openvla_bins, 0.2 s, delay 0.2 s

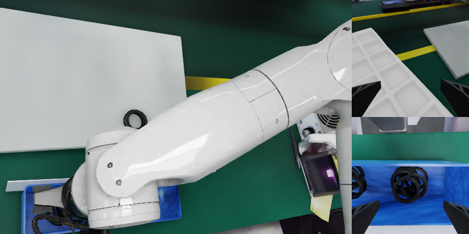R -175 138 588, -46 30 84, -88 -3 -47, 85. L -465 60 399, -7 -55 83, 87 37 32, 90. Camera 717, 45 -30 -84

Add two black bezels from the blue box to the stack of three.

129 128 127 128 128 128 239 128 128 128 128 128 128 255
